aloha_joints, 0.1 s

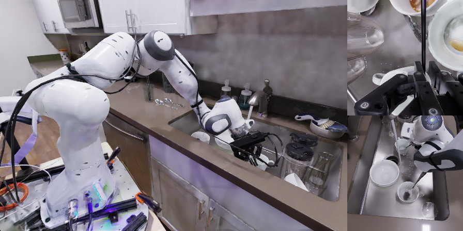R joints 25 64 -38 -105 39 173 -74, 639 -238 -110, 21 -45 -87, -68 57 -47, 16. Camera -17 -500 467, 52 72 -46, 80 -60 -2
[0.440, 1.123, -0.664, -1.838, 0.680, 3.013, -1.294, 0.18]

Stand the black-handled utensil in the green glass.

[0.427, 1.135, -0.644, -1.831, 0.683, 3.053, -1.299, 0.18]
